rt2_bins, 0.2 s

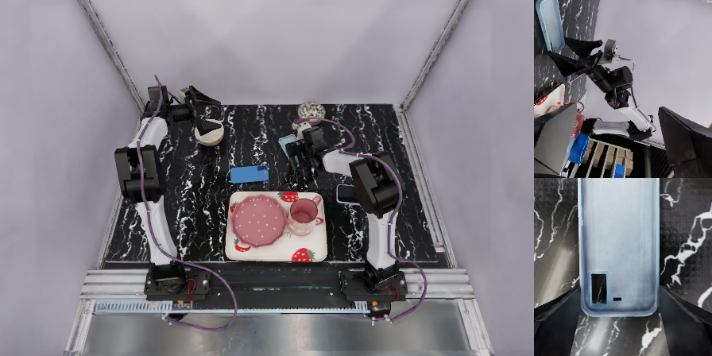R 466 -103 25, 65 29 -70, 40 -92 0, 75. L 512 195 228, 36 -91 -19, 25 -10 96, 87. Camera -171 15 976, 50 1 -87, 0 -100 -1

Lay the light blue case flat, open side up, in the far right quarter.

0 128 128 128 128 128 128 156 128 128 128 128 128 128 0
